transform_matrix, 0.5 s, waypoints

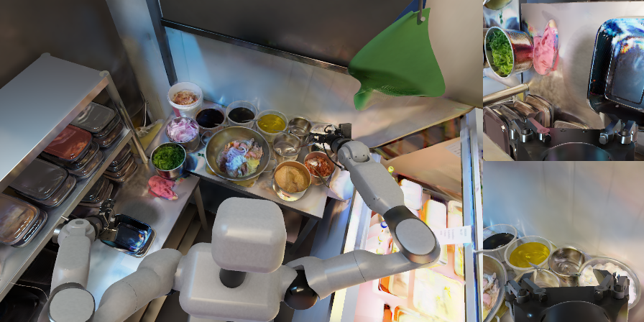R 658 -321 302, 78 22 -58, 27 -96 -1, 88. L 233 507 202, 59 12 -80, -80 15 -57, 88. Camera -158 -19 1276, 54 2 -84, 9 -100 3
right matrix: 0.564 0.265 0.782 0.658 0.145 -0.964 0.223 -0.321 0.813 -0.013 -0.583 0.302; gripper: 0.088
left matrix: -0.055 -0.805 0.591 0.233 -0.981 0.153 0.117 0.507 -0.184 -0.574 -0.798 0.202; gripper: 0.088

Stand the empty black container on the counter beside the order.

left matrix: -0.199 -0.903 0.380 0.100 -0.960 0.258 0.111 0.494 -0.198 -0.342 -0.918 0.151
